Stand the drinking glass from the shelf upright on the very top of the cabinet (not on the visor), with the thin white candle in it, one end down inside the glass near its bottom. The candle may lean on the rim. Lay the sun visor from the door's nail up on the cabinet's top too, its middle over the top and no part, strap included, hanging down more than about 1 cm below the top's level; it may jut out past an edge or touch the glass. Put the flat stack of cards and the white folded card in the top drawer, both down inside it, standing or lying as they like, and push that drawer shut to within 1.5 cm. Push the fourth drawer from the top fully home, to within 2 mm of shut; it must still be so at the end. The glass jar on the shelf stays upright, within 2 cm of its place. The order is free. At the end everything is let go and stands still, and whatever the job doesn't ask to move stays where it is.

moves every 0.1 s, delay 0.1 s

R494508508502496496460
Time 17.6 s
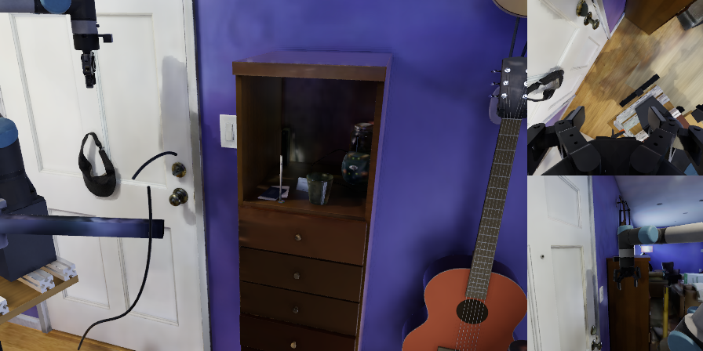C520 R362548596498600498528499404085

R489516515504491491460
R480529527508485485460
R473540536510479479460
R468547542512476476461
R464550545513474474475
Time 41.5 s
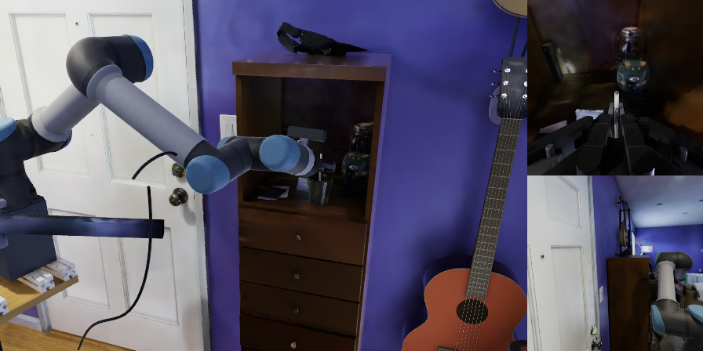C520 R541590524542539582589500454005

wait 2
R500499500500499500540
R500499500500499500540
R501499500500499500540
R501499500500500500540
R501499500500500500540
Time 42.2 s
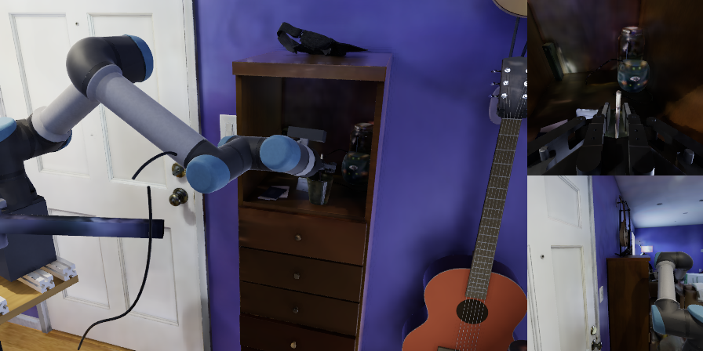C520 R541590524542539582589500455026

R501500500500500500540
R500500500500500500540
R500500500500500500540
R500500500500500500527
R500500500500500500512
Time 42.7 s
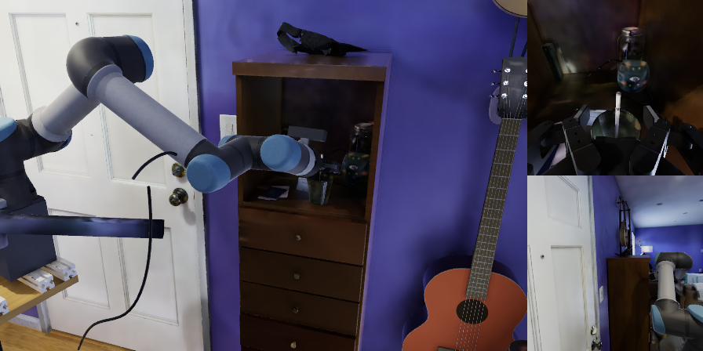C520 R541590524542539582589500455079

R500510500
R499520499
R499530499
R499537498
R499539498
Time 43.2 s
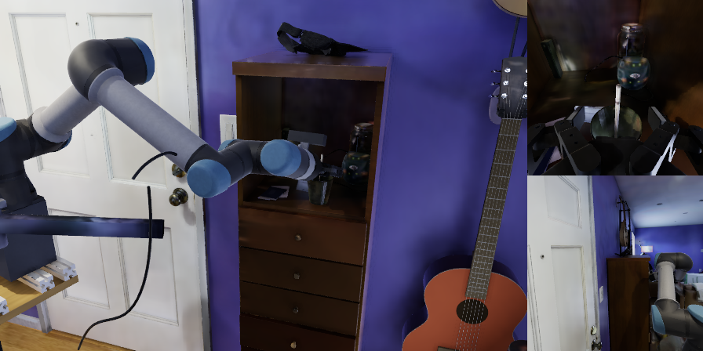C520 R541594524542539582589500455085

R499538498
R499529498
R499520498
R499512498
R499506498
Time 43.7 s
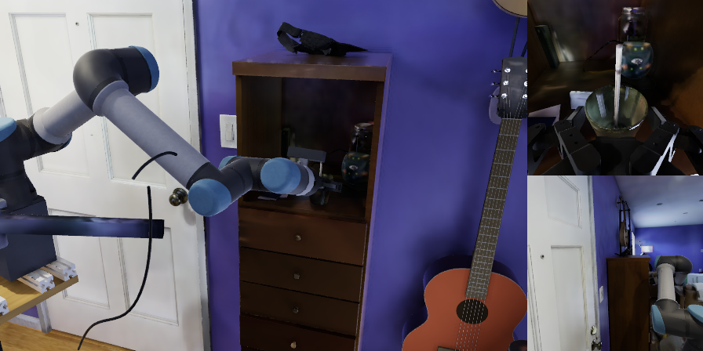C520 R541603524542539582589500455085

R499503498
hold
hold
R500498500
R500498500
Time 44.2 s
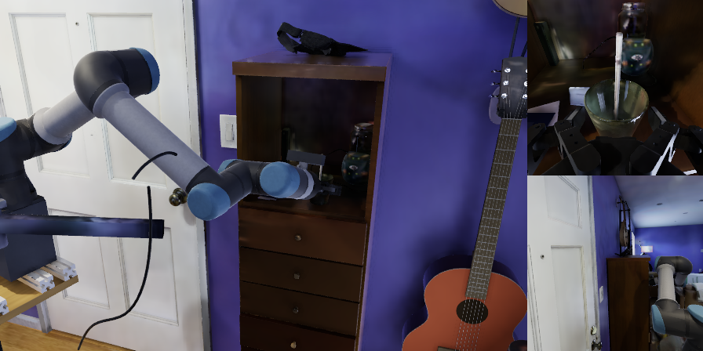C520 R541605523542539582589500455085

R500497501
R500497501
R500497501
R500497501
R500497501
R500497500
R501498500
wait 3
R500500500500500500460
R500500500500500500460
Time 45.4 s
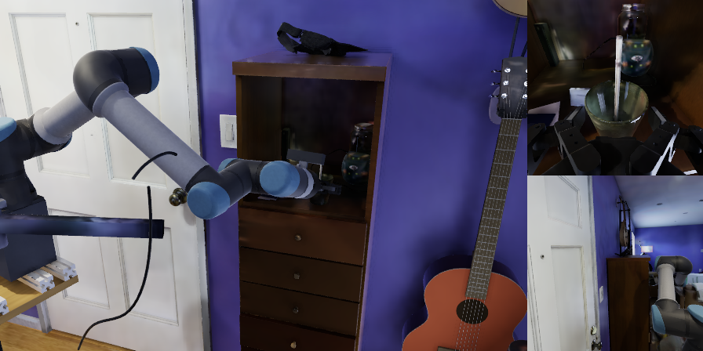C520 R541604523542539582589500455085

R500500500500500500460
R500500501500500500460
R500500501500500500460
R500501501500500500460
R499490498500500500460
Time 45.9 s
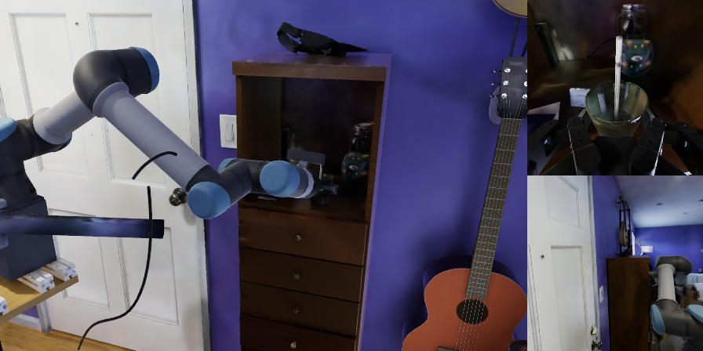C520 R541604524542539582589500455065

R498479495500500500460
R495472489500501500490
R493467484
R486469474500504500490
R480471465500505500490
